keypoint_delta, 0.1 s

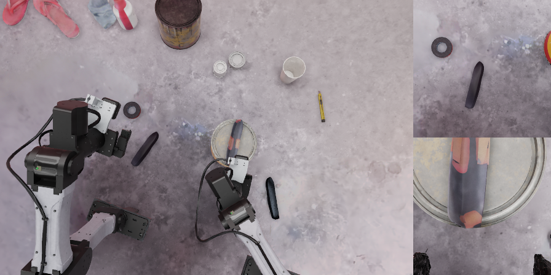R 79 1008 20, 12 86 49, 98 -2 -20, 63. L -252 790 132, 18 89 42, 93 -2 -37, 94. Camera 1291, -1 99 13, 100 1 0

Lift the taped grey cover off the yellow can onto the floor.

R489528525511487518501491512
